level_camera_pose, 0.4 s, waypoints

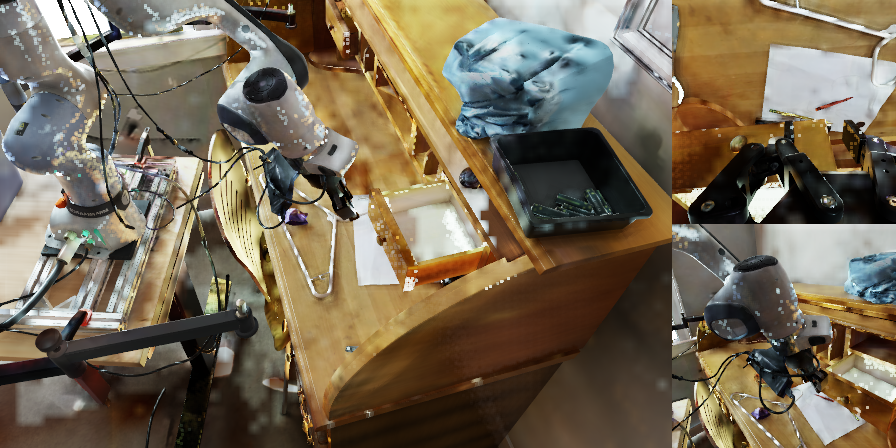R 27 781 696, 39 91 11, -22 -2 97, 45. Camera 1001, 0 77 64, 100 0 0
R507695424539591511478498597045

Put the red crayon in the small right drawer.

R509698442530595492500508600045
